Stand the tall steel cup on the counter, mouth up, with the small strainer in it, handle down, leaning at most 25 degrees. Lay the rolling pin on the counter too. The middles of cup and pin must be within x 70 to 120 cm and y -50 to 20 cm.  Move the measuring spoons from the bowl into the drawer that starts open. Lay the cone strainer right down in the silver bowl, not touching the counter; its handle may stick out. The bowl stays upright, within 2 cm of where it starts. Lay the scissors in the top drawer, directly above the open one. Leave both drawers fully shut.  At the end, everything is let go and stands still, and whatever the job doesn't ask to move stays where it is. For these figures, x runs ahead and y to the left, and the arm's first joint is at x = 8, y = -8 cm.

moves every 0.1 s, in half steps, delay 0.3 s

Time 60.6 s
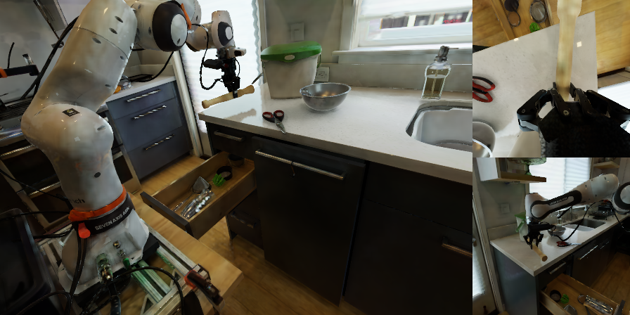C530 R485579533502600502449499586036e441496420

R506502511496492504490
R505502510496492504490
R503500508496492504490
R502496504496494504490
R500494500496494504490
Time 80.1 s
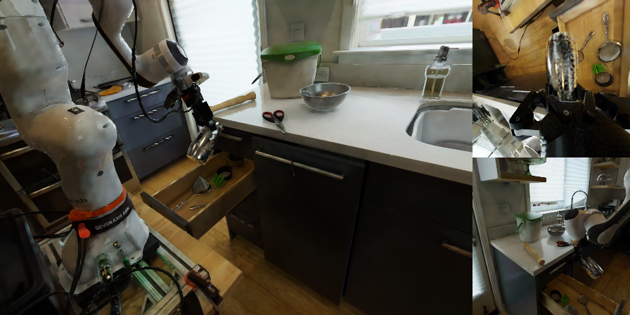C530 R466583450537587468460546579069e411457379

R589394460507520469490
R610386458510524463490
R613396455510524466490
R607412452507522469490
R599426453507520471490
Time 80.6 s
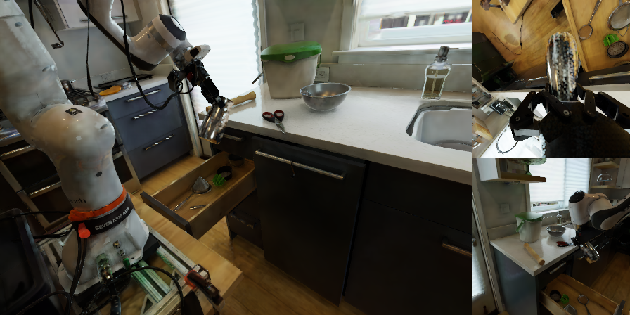C530 R482563449550582472479543588069e406455369

R572446461503516479490
R572454463505514480490
R579458465506514479490
R592460466508514477490
R578468469506510481490
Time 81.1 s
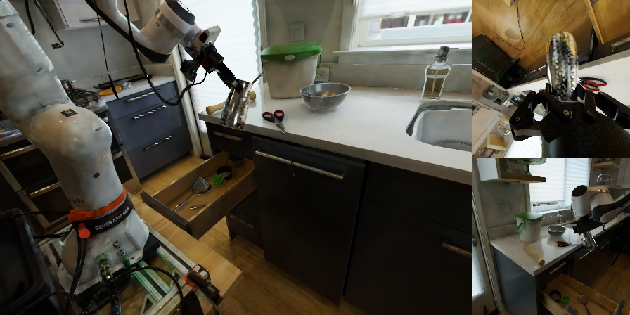C530 R499552445560575471496538592069e406455367

R582476470505510483490
R588480470506510481490
R598482468508512480490
R584486472505510483490
R585490470504510484490
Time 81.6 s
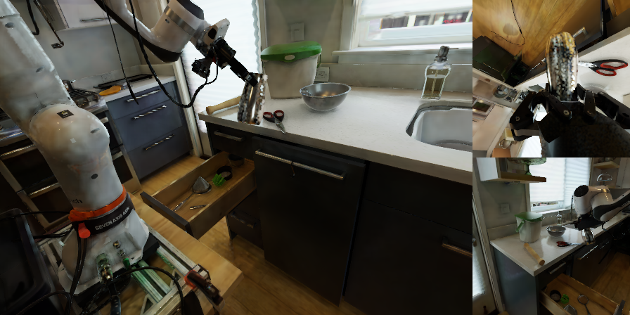C530 R512547441567569471508532594069e408455368

R590490471505510483490
R598490468506510481490
R584490472505508486490
R585492470505510486490
R591492470505510483490
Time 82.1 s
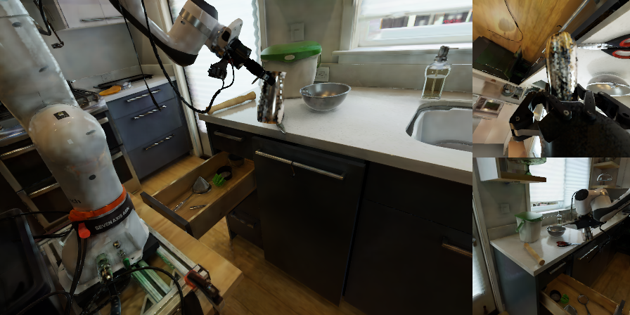C530 R527547437572562470518525595069e413456371

R599490470506512481490
R584492472504508484490
R587492471505510483490
R592490471505510483490
R601488468508510480490
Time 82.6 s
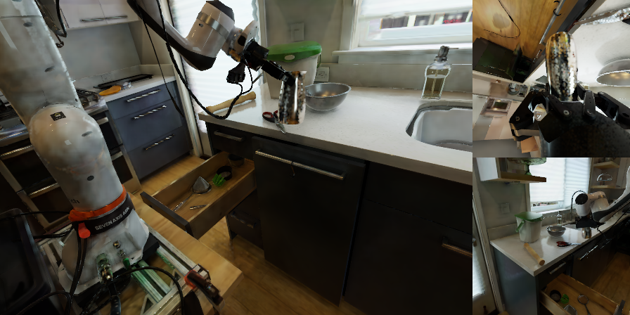C530 R542548432576557469526518595069e420458375

R587488471505508486490
R588490470507510484490
R592490471505510483490
R602490469506510481490
R585490473505508486490
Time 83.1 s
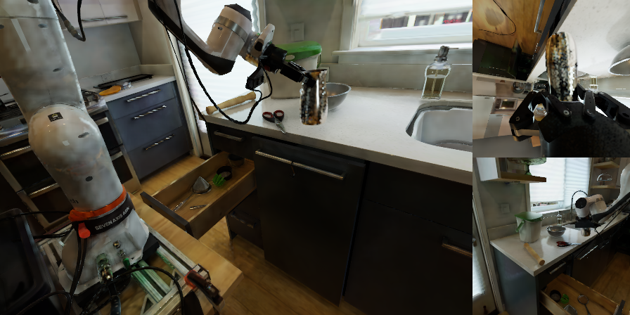C530 R556549428579551466534509594069e428461379

R587500474504506487490
R581504477501504490490
R577506479501504490490
R571504479501504493490
R563500482500502494490
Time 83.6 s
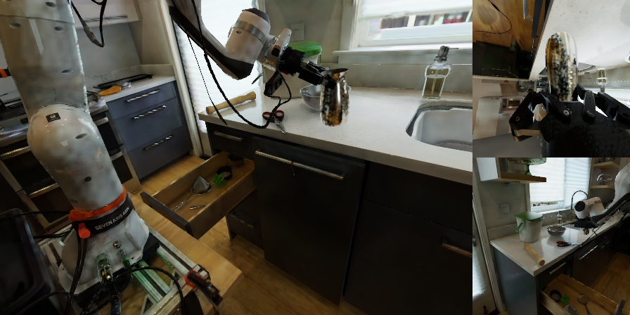C530 R570550425582545464539502592069e436465382

R553498484
R545496484
R538494486
R533494485
R532492486
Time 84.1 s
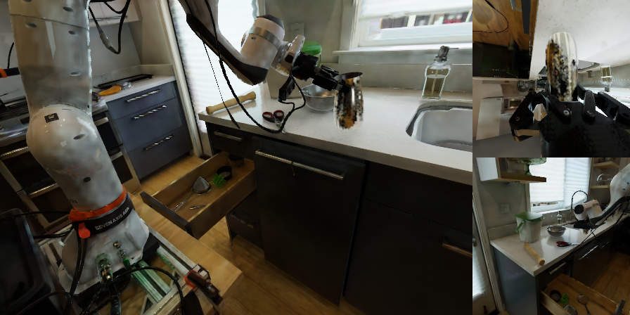C530 R579554424582544464540500591069e442469385

R532492483
R531492485
R526488483
R521486484
R516482485
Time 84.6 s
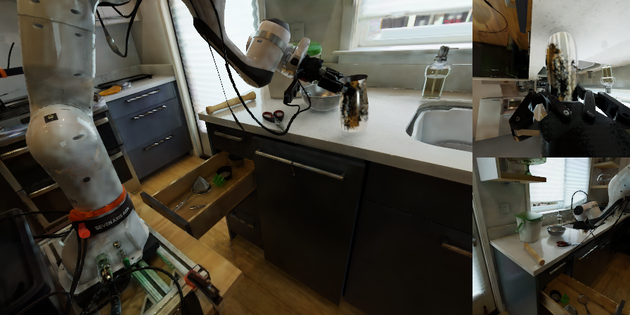C530 R582556424582544464540500591069e445471387

R515482484
R512480484
R512482484
R509484484
R505488488
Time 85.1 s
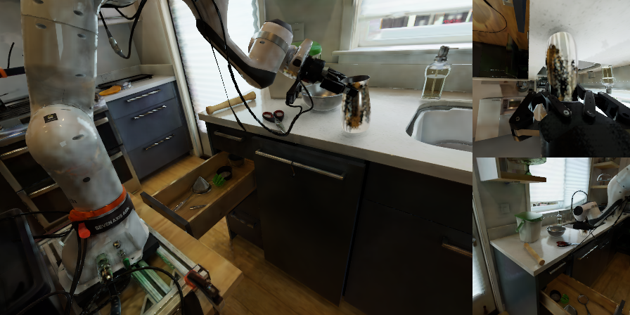C530 R583556424583543464540500591069e446471387

R500492494
R497494500
R494496503
R494496503
R493498502
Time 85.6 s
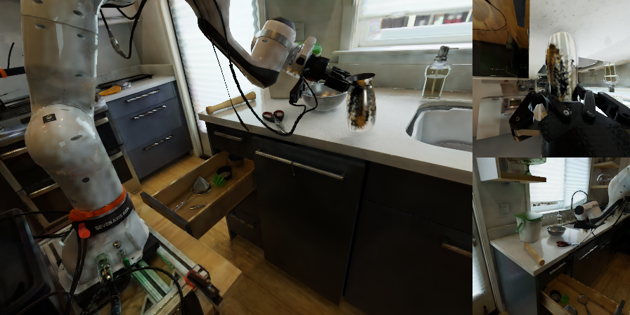C530 R585555422583542463541500591069e446471386

R494498500
R494500497
R496500496
R496502496
R496502496
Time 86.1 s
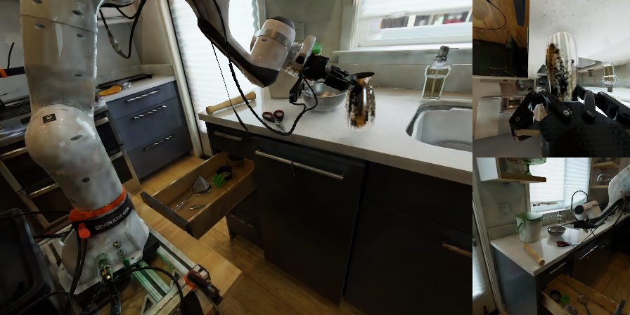C530 R585554422583542464540500592069e446471386

R496502496
R496502496
R496502496
R497502497
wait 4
R499506499503502506490
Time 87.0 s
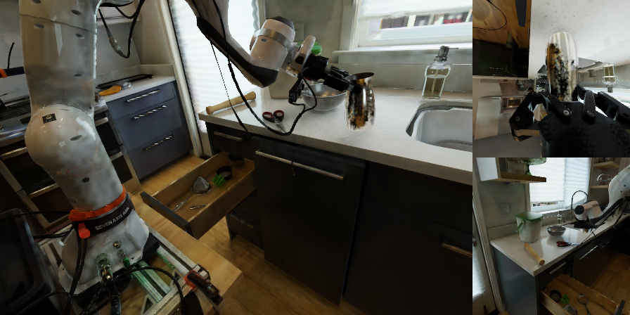C530 R585554422583542464540501592069e446471386

R497514500506502514490
R497520500508500518490
R500520503509498519490
R504518504508498518490
R506518505508498512490
R509518508504496507490
R509520511504496504490
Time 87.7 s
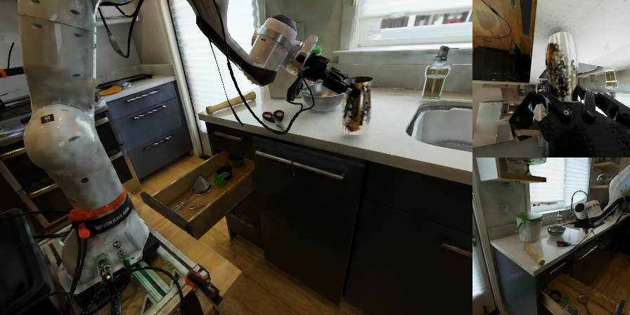C530 R583557421578552464542501591069e446471385

R509518511
R509518508
R509516508
R509516508
R510516510
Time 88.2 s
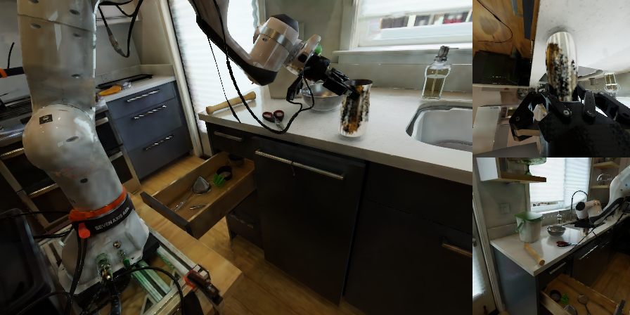C530 R583558421577554465541501591069e446471384

R510516510
R510514507
R512508505
R510502504
R510496504
R507496504
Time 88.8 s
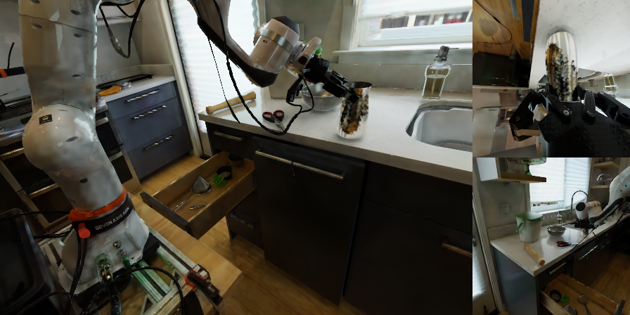C530 R583561421576555466540501592069e447471384

R504496501
hold
hold
hold
hold
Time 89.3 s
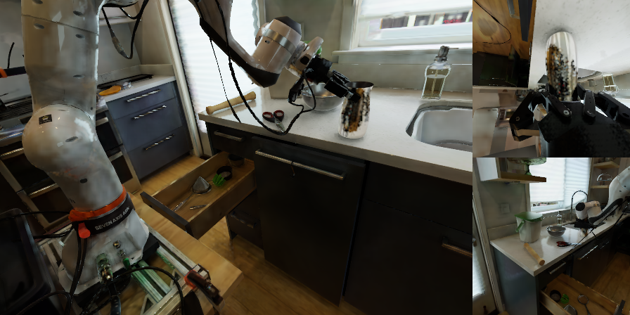C530 R584560422576555467540500592069e448472385

R499500499500500500520
R499500499500500500520
R499500499500500500520
R499502499499500501512
R496504499
R496506499
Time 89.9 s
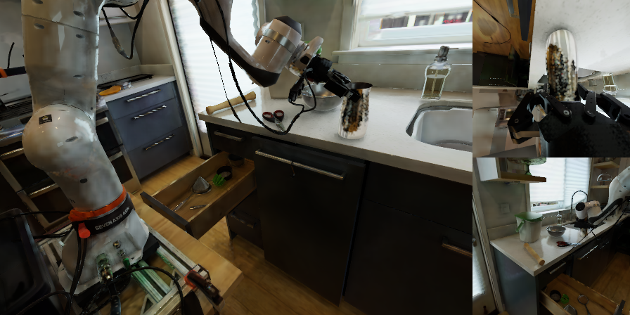C530 R584560422577555467540500592085e448472385

R496506499
R496506499
R496504499
R496504499
R496504499
R496504499
R475496509
R454486520
R429476529
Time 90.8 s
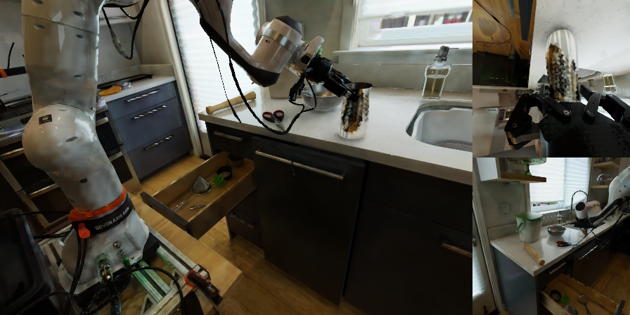C530 R584560422576555466540501592089e447472385

R409464533
R398456528
R418462514500506497500
R415468509503508500500
R410476506503508503500
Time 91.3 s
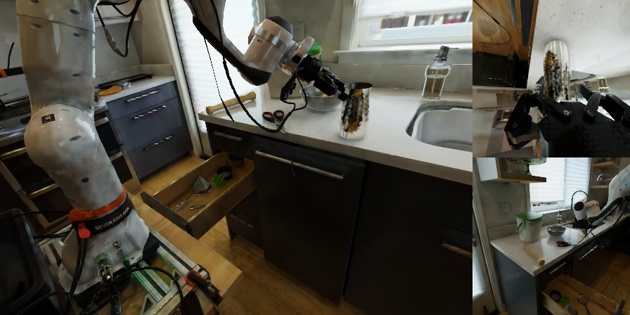C530 R575559429576557468538502593089e443469385

R400480511503508506500
R415480506502506504500
R411482505503506508500
R408486502502506513500
R398488504502504515500
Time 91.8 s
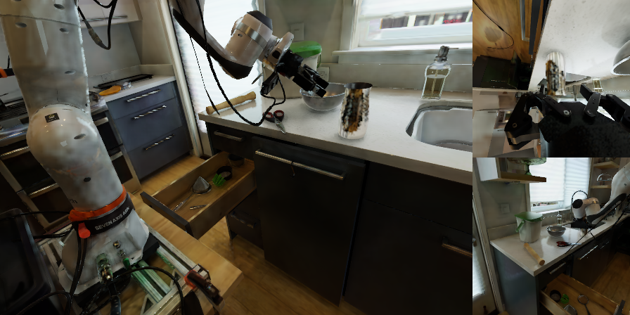C530 R561557434573560468539501592089e435465383

R418486500500504511500
R412486500500504511500
R408488502501504514500
R398490504501504517500
R418486500500502511500
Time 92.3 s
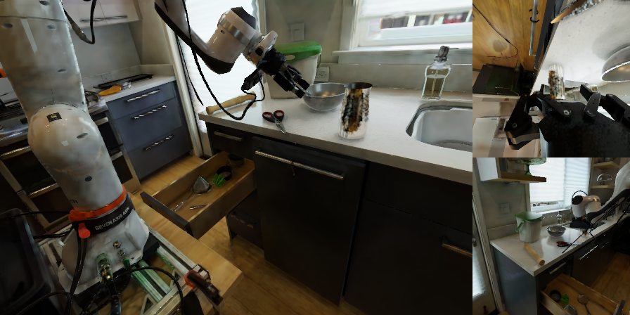C530 R547558437567568470540501592089e429461380

R415486500500502511500
R409488500501504514500
R400490502501504517500
R418486500499504513500
R415486500499502513500
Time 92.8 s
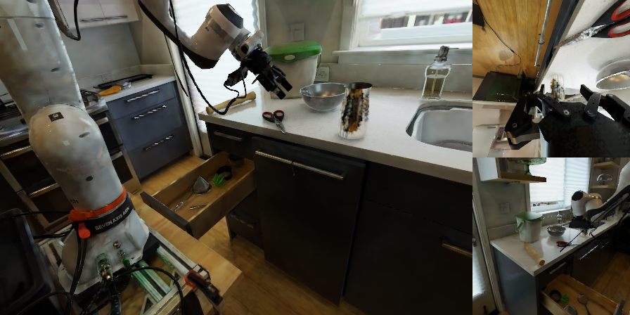C530 R532559440559575472541502591089e422459378

R412488500501502514500
R402490502502502515500
R422488499500502511500
R418490497500504511500
R414496499501504514500
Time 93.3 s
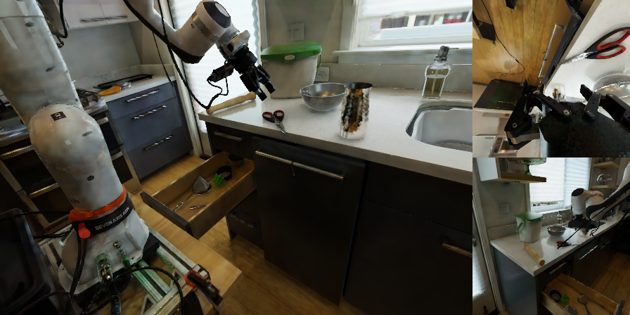C530 R517559444550583474541504591089e417457375

R402500502501504517500
R422498499499502513500
R422502499499502513500
R418510497501502514500
R408518499501502517500
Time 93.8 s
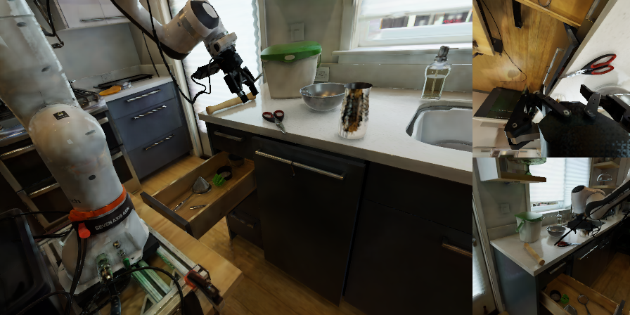C530 R502561447541588476542505591089e413456373

R426510497499502513500
R428518496500502511500
R426524494501504514500
R418536497502504515500
R436526498500502511500
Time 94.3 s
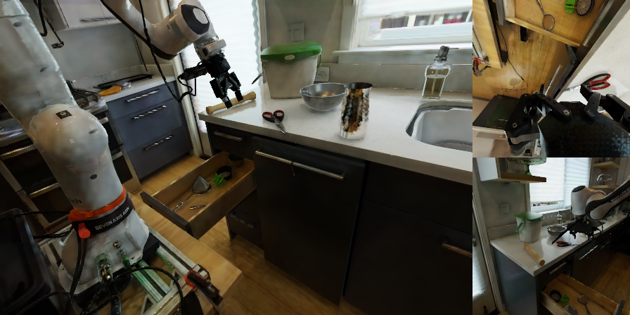C530 R489566450532592479541507591089e410456371

R441534499502500510500
R442544501503500511500
R436558504505502513500
R451548503505500510500
R456558506505500510500
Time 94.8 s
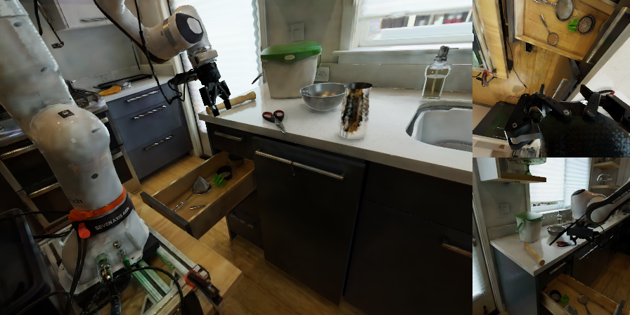C530 R476573450522595479542510590089e409456372

R459566506505502510500
R455580507506502511500
R465564506503502508500
R468570505503502508500
R469574507503502508500
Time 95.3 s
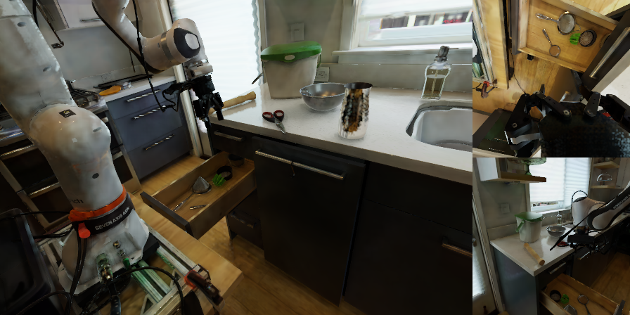C530 R467584451514597482542511590089e411456374

R466586507505502510500
R472570507502502507500
R475574504502502507500
R478578506503502506500
R476590505504504507500
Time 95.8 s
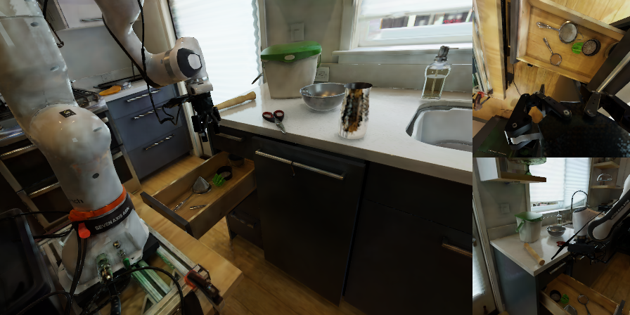C530 R462598450508598484541512591089e415458380

R480574504503504506500
R486578501502504504500
R492582500502506504500
R496592499503506503500
R499576499
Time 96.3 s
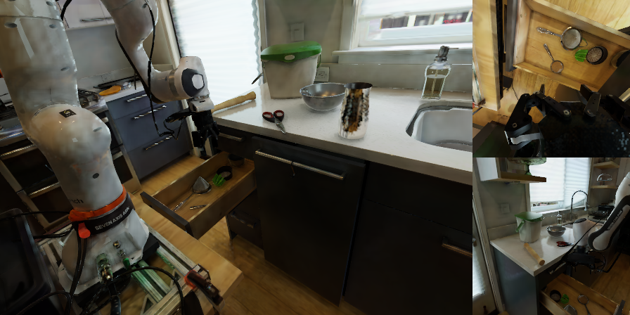C530 R458612450503599485539513591089e422462388

R500580497501504501500
R500584500
R500592503501502501500
R500576506
R500578508500502503500
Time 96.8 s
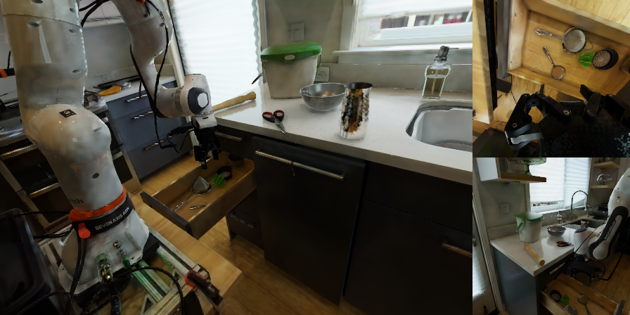C530 R456626449499599487540513591089e430468396

R502574510
R503570511
R502564510500502500500
R502556510
R502538513
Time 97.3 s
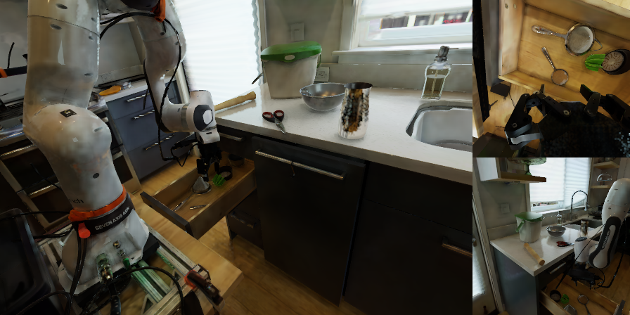C530 R455640447496599487540513591089e436475403

R505532513
R503526511501502499500
R503524511
R502526510
R502526510
